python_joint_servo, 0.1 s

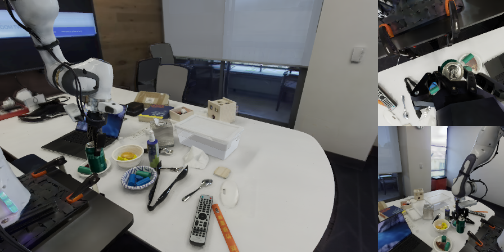R joints 10 10 -5 -157 14 152 10, 316 37 178, -26 8 -96, 33 94 -1, 65. Camera -72 -651 614, 76 48 -43, 53 -85 -2
arm.servo_j([0.174, 0.179, -0.086, -2.743, 0.253, 2.658, 0.175])
arm.gripper.move(0.065)

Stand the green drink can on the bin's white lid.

arm.servo_j([0.173, 0.164, -0.088, -2.754, 0.248, 2.664, 0.176])
arm.gripper.move(0.064)
